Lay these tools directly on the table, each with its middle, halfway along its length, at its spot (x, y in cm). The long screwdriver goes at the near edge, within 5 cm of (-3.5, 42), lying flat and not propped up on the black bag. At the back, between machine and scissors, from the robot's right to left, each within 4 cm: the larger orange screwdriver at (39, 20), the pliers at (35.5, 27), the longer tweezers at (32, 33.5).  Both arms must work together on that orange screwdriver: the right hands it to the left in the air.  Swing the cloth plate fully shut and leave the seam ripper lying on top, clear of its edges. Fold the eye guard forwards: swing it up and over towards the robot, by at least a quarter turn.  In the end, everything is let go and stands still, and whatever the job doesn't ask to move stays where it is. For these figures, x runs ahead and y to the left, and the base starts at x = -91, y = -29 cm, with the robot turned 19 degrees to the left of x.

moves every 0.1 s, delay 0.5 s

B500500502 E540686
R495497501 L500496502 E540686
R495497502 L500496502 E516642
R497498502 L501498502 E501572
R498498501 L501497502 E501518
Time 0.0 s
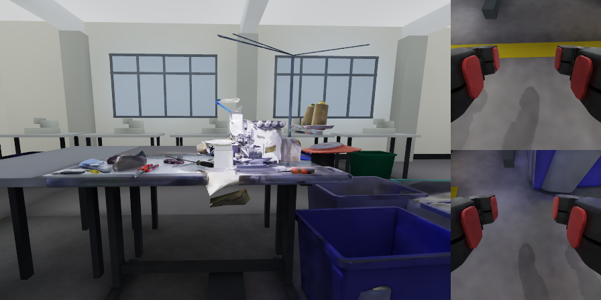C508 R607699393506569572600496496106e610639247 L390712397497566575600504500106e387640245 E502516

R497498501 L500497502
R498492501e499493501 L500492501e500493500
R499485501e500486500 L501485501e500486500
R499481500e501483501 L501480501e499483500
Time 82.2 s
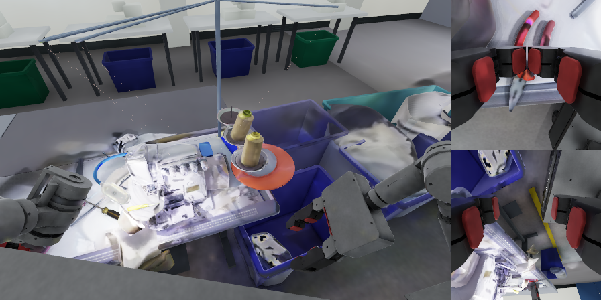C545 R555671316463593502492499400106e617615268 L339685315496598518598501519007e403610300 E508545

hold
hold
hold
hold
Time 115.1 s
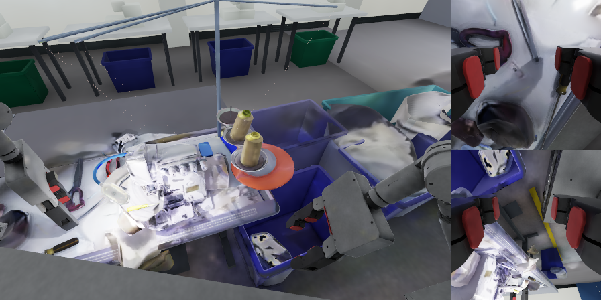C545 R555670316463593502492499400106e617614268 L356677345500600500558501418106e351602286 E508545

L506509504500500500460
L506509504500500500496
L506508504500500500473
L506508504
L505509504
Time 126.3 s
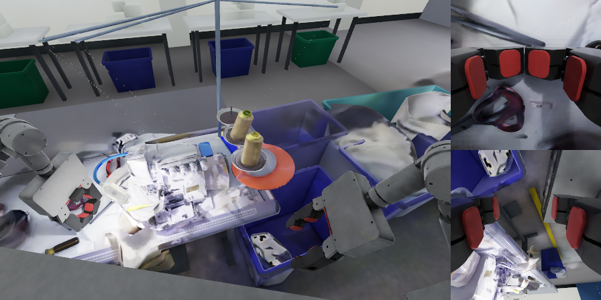C545 R555670316463593502492499400106e617614269 L369694346500600501485501401001e350604283 E508545

L511501495500489500500
L512501495500490500500
L513500495500489500500
L512500496499489499500
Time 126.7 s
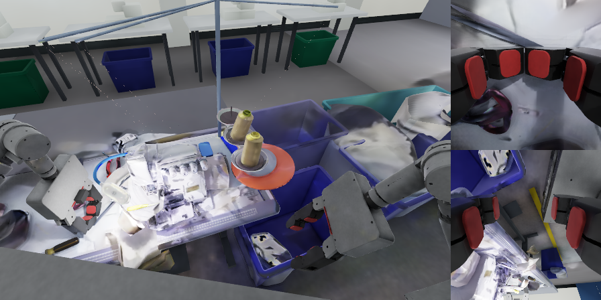C545 R555670316463593502492499400106e617614269 L374694344500600501500501400001e353608282 E508545

L507495498499495500500
L502489499
L500474500
L500462500
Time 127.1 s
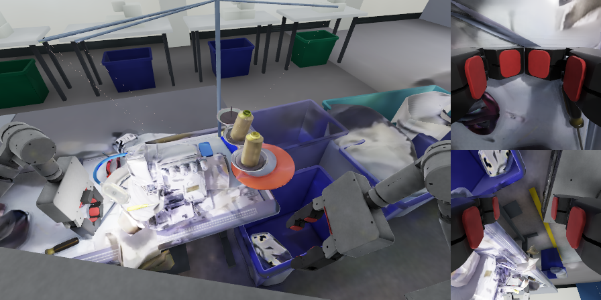C545 R555670316463593502492499400106e617614268 L379694342500600501517501401001e357610283 E508545

L500475501
L500493501
hold
hold
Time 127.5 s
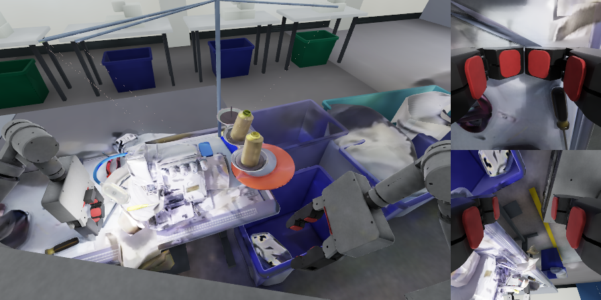C545 R555670316463593502492499400106e617614268 L381688341500600499521499402001e359610285 E508545

hold
L500497501501492499540
L499494503501485499540
L499491505500479500540
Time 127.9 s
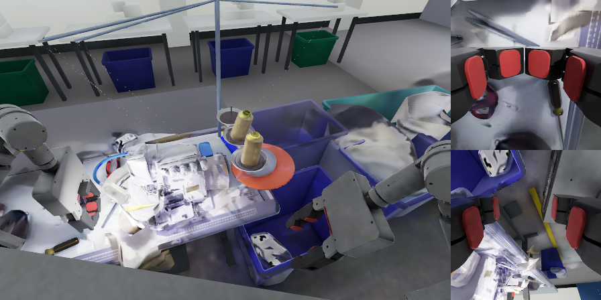C545 R555670316463593502492499400106e617614269 L381682341500600500521500402001e360608289 E508545

L500488506500475500540
L500490505500480500540e501494508
L500494503500487500533e495493504
L500497502500494500537
L500500501500498500512
hold
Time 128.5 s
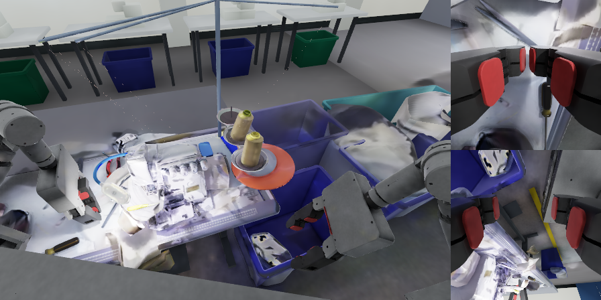C545 R555670316463593502492499400106e617614268 L381678343501600500548500412075e362608290 E508545

hold
hold
L503503502500500500460
L505507503500501500460
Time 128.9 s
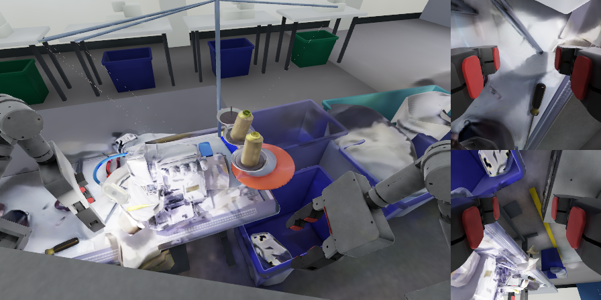C545 R555670316463593502492499400106e617614268 L380676343500600500559500419106e362607292 E508545

L506509504500501500460
L505509504500500500460
L505509504500500500491e495498500
L506509504500500500473e495497500
L506508504
L506508504
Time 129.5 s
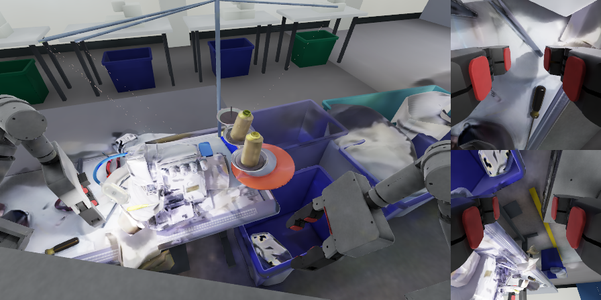C545 R555670316463593502492499400106e617614268 L382678344500600500558500419011e362607292 E508545

L505509505
L505509504
L505509503
L505510503
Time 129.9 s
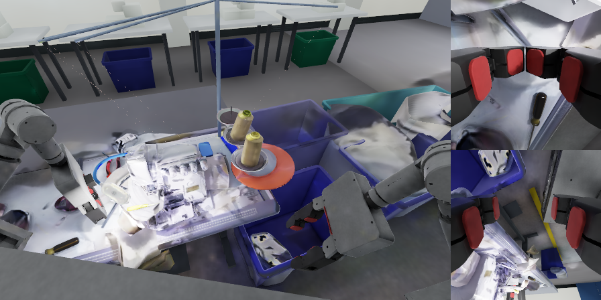C545 R555670316463593502492499400106e617614268 L384682346500600500558500419002e362607292 E508545

L502512502
L501514501
L500514500
L500513500
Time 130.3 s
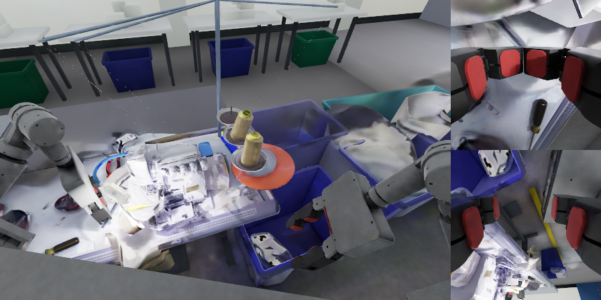C545 R555670316463593502492499400106e617614268 L386685348500600500558500419002e363608292 E508545

L499507500
L500502500
hold
hold
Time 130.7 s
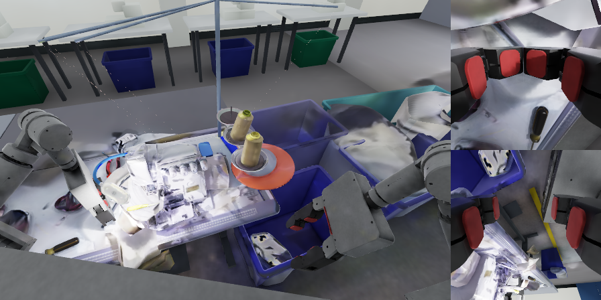C545 R555670316463593502492499400106e617614268 L387690348500600500559500419002e364609291 E508545

L500501499
L499502499
L499502500
hold
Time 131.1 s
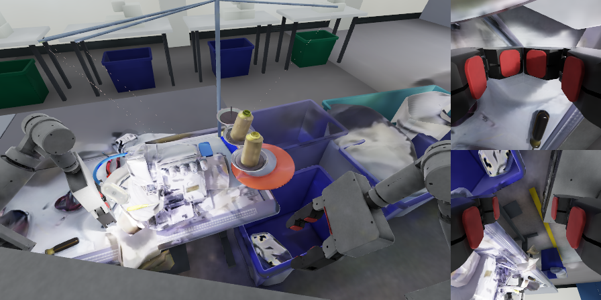C545 R555670316463593502492499400106e617614268 L387692348501600500559500419002e363610290 E508545

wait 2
L495501497
L489501495500498500499
L487500494500496500499
L489501494499496501500
L488501495499493501500
L487501496500488500500
L489502496500490500500
L490502498500491500500
L489501501500490500500
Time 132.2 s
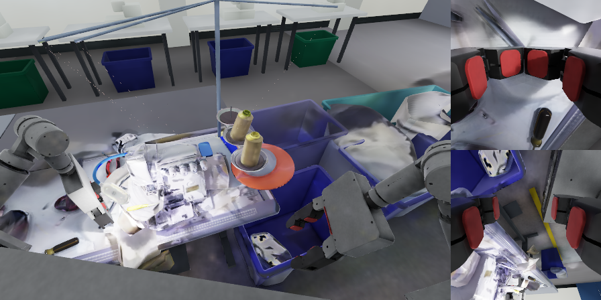C545 R555670316463593502492499400106e617614268 L383692347501600501561500421001e362610288 E508545

L489501501500490500500
L492501501500493500500
L494501503500494500500
L494500504500493500500
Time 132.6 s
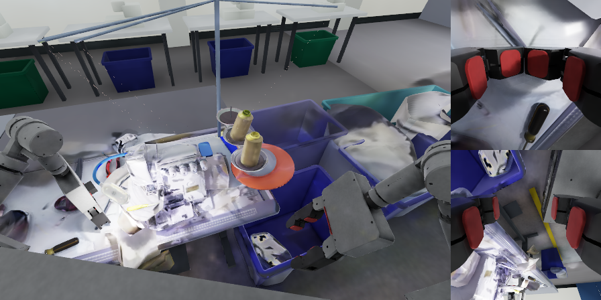C545 R555670316463593502492499400106e617614268 L379693346501600501572500430001e361611286 E508545

L494500504500493500500
L495500504500493500500
L496500504500494500500
L497501504500496500500
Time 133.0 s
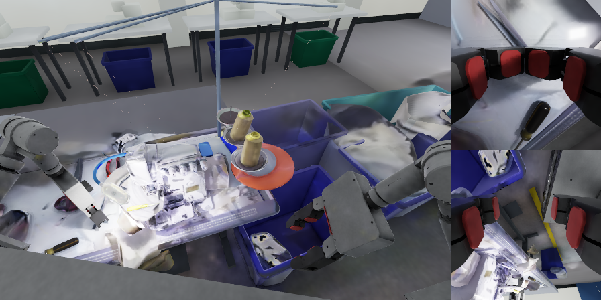C545 R555670316463593502492499400106e617614268 L375693347501600501579500439001e361611286 E508545

L498501504500497500500
L498501504500497500500
L498501504
L498501504500498500500
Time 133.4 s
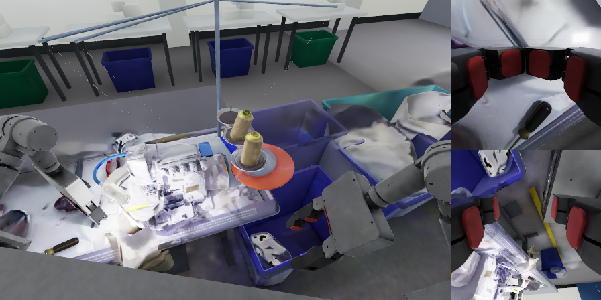C545 R555670316463593502492499400106e617614268 L372693348500600500585500447001e361610287 E508545

L499500503500497500500e505501504
L499500503
L499500503500498500500
L498500504500497500500
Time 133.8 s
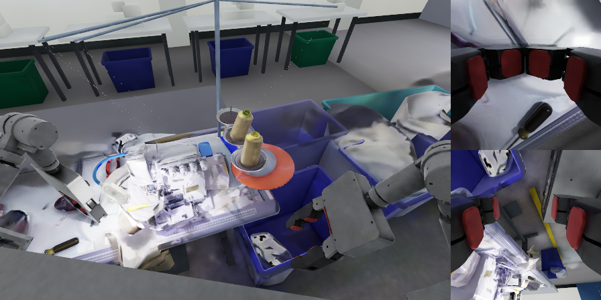C545 R555670316463593502492499400106e617614268 L371693349500600500587500450001e362610288 E508545

L498501503
L498501503500498500500
L499501503500498500500
L499502503500497500500
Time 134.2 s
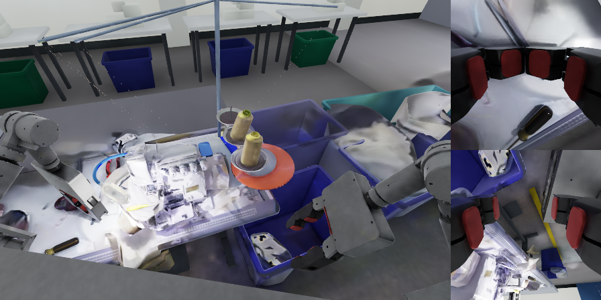C545 R555670316463593502492499400106e617614268 L371693351500600500588500453001e363610289 E508545

L499501502
hold
L500501500
hold
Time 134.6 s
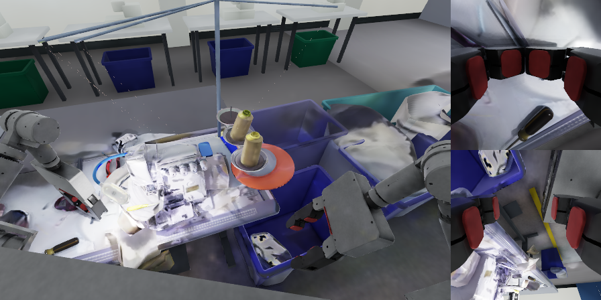C545 R555670316463593502492499400106e617614268 L370693352500600500590500456001e363609290 E508545

hold
L500500500
hold
hold
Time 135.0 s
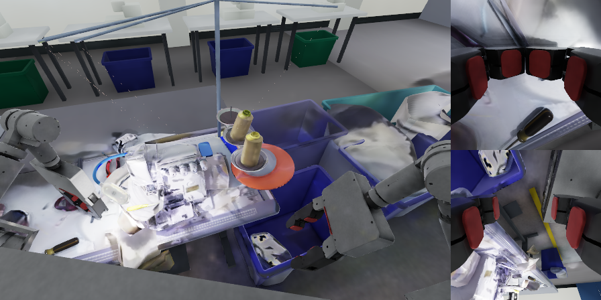C545 R555670316463593502492499400106e617614269 L370693353500600500591500458001e363608291 E508545

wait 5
L498501506500502500500
L497501511500504500500
L496500514500504500500
L496499514500504500500
L497500510500503500500
L497501510500502500500
L496501513500503500500
L495500514500503500500
L495499514500503500500
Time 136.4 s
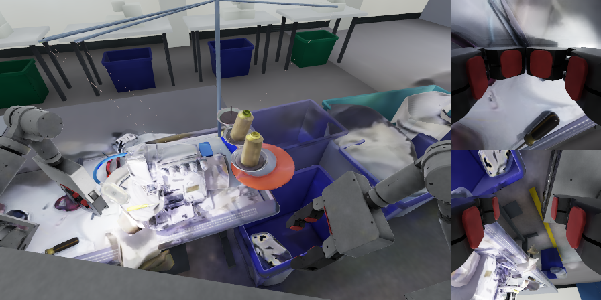C545 R555670316463593502492499400106e617614269 L368693358500600500589500454001e363606294 E508545

L497498509
L497498510
L495501512
L495502514
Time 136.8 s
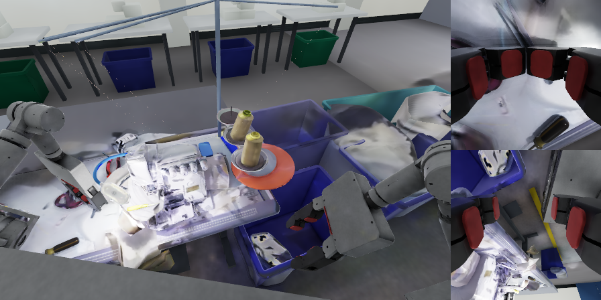C545 R555670316463593502492499400106e617614269 L366693362500600499587500451001e363602297 E508545

L495500514
L496499510
L496498510502500500500
L495499512503500501500
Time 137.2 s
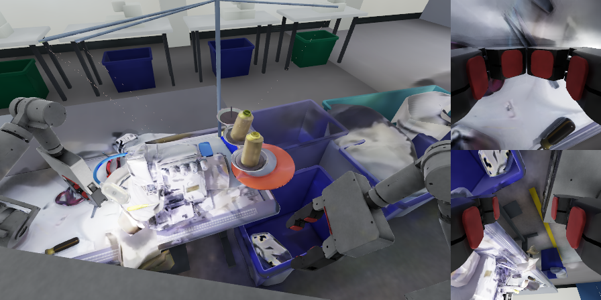C545 R555670316463593502492499400106e617614268 L364693367500600499587500450001e363599301 E508545

L495500514
L494502514502501501500
L496503509
L496504509502500500500
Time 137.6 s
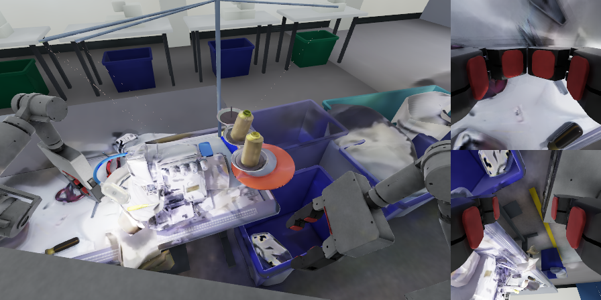C545 R555670316463593502492499400106e617614268 L362693371500600500586500450001e364595304 E508545

L495502512503500500500
L494502513503500501500
L494503513503500501500
L495502509
